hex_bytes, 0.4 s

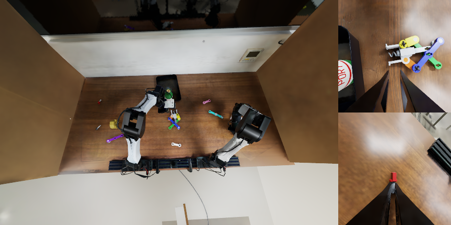R 482 889 173, 23 79 -57, -71 -27 -65, 8. L -17 856 354, 49 87 -5, -1 -6 -100, 22. Camera 910, -1 93 37, 100 1 0

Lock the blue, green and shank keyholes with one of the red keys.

8E48626BE8177EF802FFF7E39EE65985E8AB6F0C3E
